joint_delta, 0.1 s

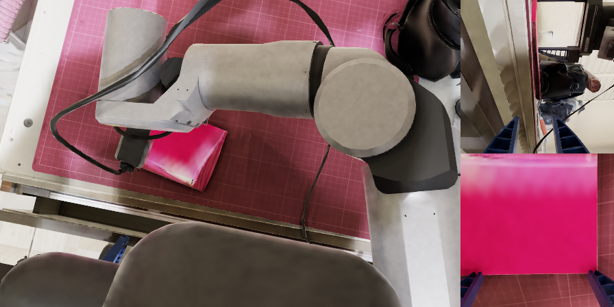R joints -105 -8 94 -78 91 -68 14, 312 115 16, 8 -2 -100, 18 98 0, 95. L joints 47 34 -45 -88 15 -69 21, 77 136 5, 93 -37 0, 0 0 100, 31. Camera 141 5 840, 14 -1 -99, 19 -98 4

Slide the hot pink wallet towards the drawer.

R498505500499501499500501 L500501500499500500500499
